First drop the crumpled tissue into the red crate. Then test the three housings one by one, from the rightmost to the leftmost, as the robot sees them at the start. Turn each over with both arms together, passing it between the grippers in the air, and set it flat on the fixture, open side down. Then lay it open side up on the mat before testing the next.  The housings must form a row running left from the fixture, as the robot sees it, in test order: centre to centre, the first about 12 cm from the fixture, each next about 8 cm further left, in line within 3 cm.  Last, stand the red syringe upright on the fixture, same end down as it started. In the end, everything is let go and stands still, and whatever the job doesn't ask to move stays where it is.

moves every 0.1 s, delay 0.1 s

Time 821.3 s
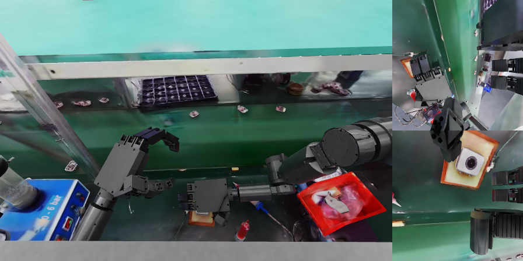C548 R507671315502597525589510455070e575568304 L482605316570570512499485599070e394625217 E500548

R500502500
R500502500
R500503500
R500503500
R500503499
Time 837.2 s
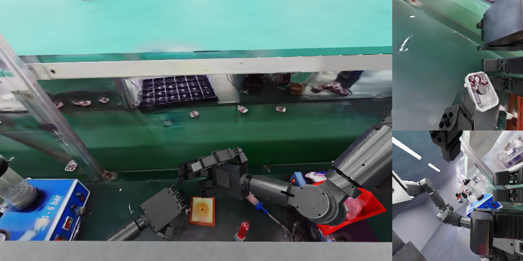C548 R497614314410464476540410483073e606557311 L475681314480597515542495591032e388626228 E500548

L499506500500500500506
L500503500500500500505
L500501501500500500505
L500500500500500500506
L500498500500500500540
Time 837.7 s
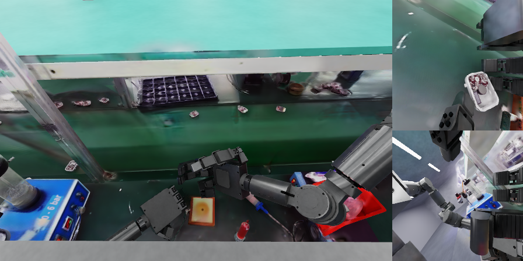C548 R497614314410464476540410483073e606557311 L475683314479597515542495591032e387626231 E500548

L501495500500500500540
L500496499500500500516
L500498499500500500505e500500498
L498494500500500500507
L495489500500500500507
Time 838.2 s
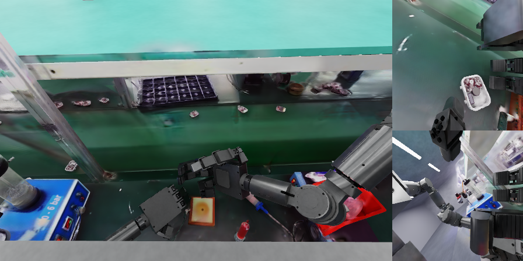C548 R497614314410464476540410483073e606557311 L474681314479597515542495591067e389626227 E500548

L495488499
L496488498
L495488499
L495488500
L495488500
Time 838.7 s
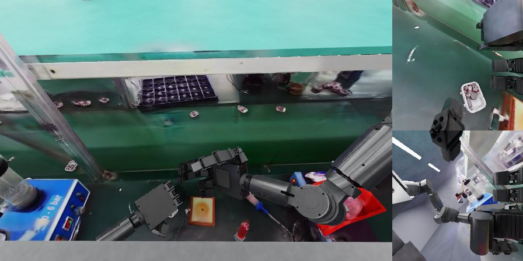C548 R497614314410464476540410483073e606557311 L472674314479597515542495591070e392626220 E500548

L497492499
L499498499
hold
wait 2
L496499509502498500500e501501503
L487497534505492501500e508504511
